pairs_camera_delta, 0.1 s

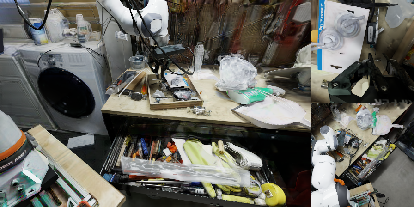R 26 -151 826, 5 79 61, -91 28 -30, 25. Camera 438, -1 -80 -60

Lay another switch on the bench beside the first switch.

position x=-2 y=+3 z=-1 rotation rx=-0.1 ry=+0.1 rz=+0.0 grip=+1
